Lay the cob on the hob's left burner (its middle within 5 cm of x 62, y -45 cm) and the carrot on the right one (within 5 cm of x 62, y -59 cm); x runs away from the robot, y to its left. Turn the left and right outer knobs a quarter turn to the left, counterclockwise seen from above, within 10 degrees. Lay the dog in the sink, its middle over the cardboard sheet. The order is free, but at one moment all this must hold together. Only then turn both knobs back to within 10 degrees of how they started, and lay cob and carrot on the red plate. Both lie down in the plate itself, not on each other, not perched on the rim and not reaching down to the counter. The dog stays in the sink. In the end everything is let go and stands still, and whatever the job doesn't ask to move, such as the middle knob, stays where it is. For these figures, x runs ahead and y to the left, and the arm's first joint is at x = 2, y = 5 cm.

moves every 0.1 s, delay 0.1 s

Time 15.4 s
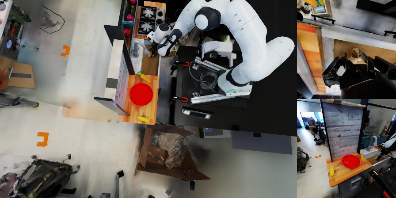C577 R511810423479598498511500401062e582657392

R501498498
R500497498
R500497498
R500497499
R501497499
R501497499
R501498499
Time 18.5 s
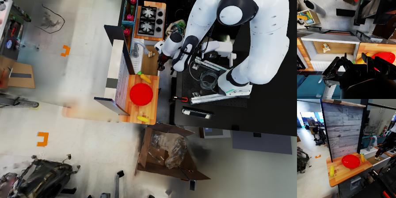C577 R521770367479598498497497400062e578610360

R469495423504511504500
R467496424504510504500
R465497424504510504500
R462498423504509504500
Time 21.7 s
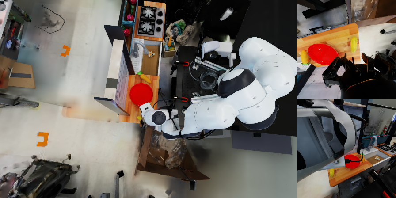C577 R493771277474596510468501405062e584626278

R502499501
R502499500
R503499500
R503499499
R503498499
R503498499
R502498499
R502499499
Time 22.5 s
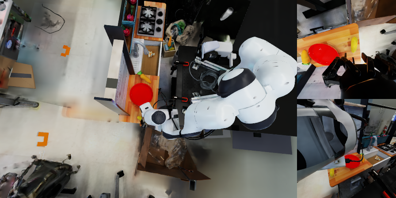C577 R493771277474596509468501405062e584626278

hold
hold
hold
hold
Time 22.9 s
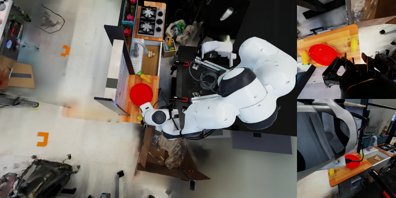C577 R494771277475596509468500405062e584626279

hold
R499512497
R500524495500498501500
R499535495
R496543496501498502500
R491543498501498502500
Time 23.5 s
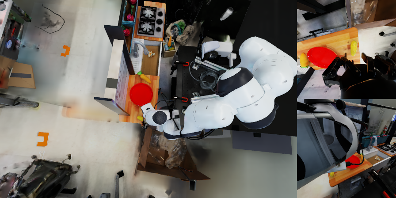C577 R497776275476597508469500405062e583628279

R488540498501499503500
R486534498501499503500
R486528498501499503500
R487521498501499503500
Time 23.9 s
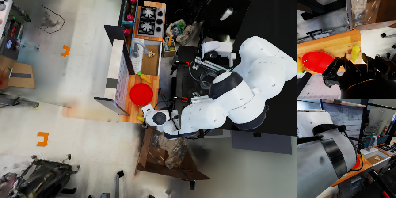C577 R497784276477597508470501405062e580634279

R488515498501500503500
R489511498500500503500
R490510498500500503500
R490509499500500503460
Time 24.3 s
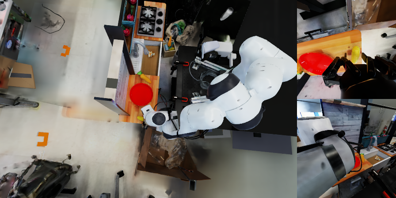C577 R496786275476597508470501405062e579637278

R491509499501500503460
R492509499501500502460
R494507499501500502460
R496504500501500501461
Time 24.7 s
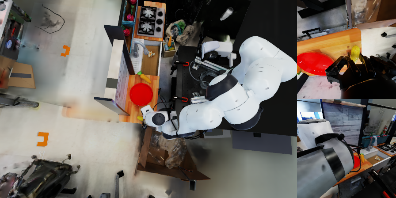C577 R495788275475596508471500404030e579639278

R498501501500501501471
R500499501500501500478
R501500502500501500478
R501500502500501500478
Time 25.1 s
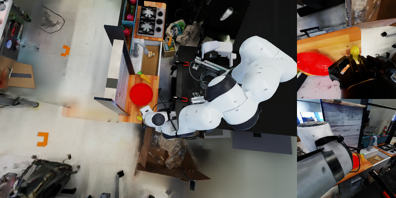C577 R494788274474596508471500404022e579640278

hold
hold
hold
hold
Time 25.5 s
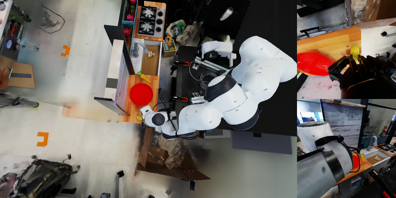C577 R494788275474596508470500405022e579639278

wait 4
R501487501
R501474501
R504457507
R508442511
R519446532
R529456551499500496490
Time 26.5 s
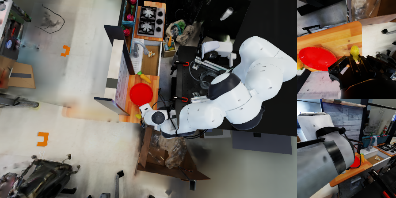C577 R491779279471595509468500405022e579633281

R538469572499499495490
R541478583499499495490
R541482586498498496490
R540482584497497497490
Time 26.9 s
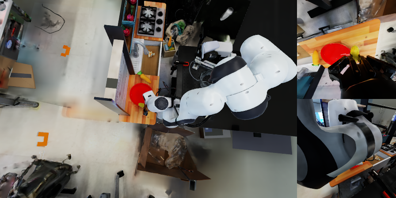C577 R500775305475596512465502406022e575623293

R538482581496496497490
R536481580496496497490
R533480580497496498490
R530480580497496499490
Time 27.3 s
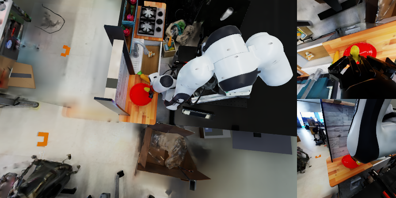C577 R509775334478597511463502407022e569617317

R529482578498496500490
R527484578498496501490
R525485579498496501490
R522486580498496501490
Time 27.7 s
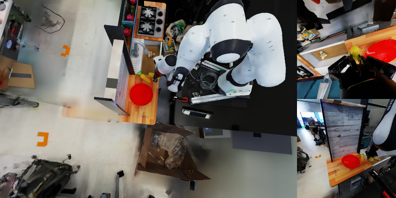C577 R517774362479597511462502407022e569615341

R519486581498497501490
R516486582499497501490
R511486582499496501490
R506488583498496501490
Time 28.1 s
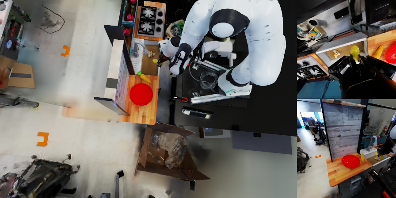C577 R525773390478597511460502408022e575614362

R498489585498496500490
R492489589498496500490
R481490590499496500490
R473492589500497501490
